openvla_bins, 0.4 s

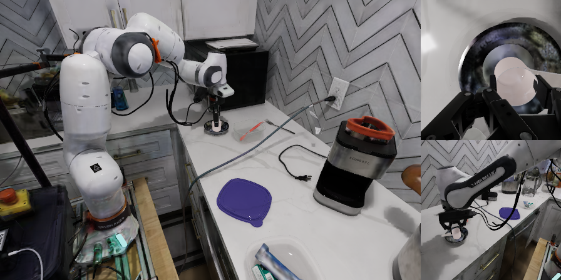R 33 -91 1074, 1 82 57, 11 -57 82, 48. Camera 592, -2 -82 -57

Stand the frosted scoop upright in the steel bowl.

127 128 128 128 128 128 103
